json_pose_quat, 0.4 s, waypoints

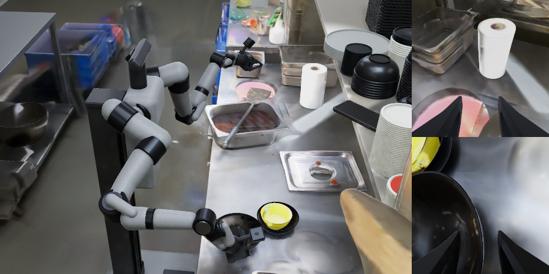R 439 -358 61, 46 51 -73, 31 -86 -41, 39. L 448 635 259, 82 46 -34, 48 -88 0, 37. Base. Camera 430 -1487 1276, -9 82 -56, 99 11 0
{"right": {"position": [0.439, -0.358, 0.061], "rotation": [0.250, -0.924, -0.096, -0.273], "gripper": 0.039}, "left": {"position": [0.448, 0.635, 0.259], "rotation": [0.144, -0.793, -0.204, -0.556], "gripper": 0.037}, "base": [0.000, 0.000, 0.000]}

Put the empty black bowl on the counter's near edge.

{"right": {"position": [0.440, -0.358, 0.058], "rotation": [0.251, -0.924, -0.093, -0.274], "gripper": 0.000}, "left": {"position": [0.447, 0.635, 0.259], "rotation": [0.143, -0.794, -0.204, -0.555], "gripper": 0.038}}
